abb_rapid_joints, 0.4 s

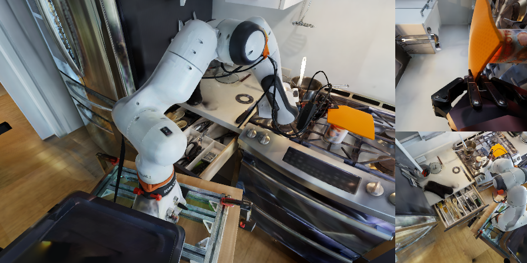R joints -29 45 -11 -99 -136 121 72, 557 -605 177, 29 -96 2, 1 -2 -100, 9. Camera -344 -251 706, 71 23 -67, 31 -95 0
MoveAbsJ [-28.7,45.3,-11.1,-98.9,-135.7,121.4,72.0], vmax, fine, tool0;
g_MoveTo 9.0;

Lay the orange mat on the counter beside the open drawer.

MoveAbsJ [-28.3,39.5,-11.7,-102.0,-135.2,123.8,69.7], vmax, fine, tool0;
g_MoveTo 0.3;
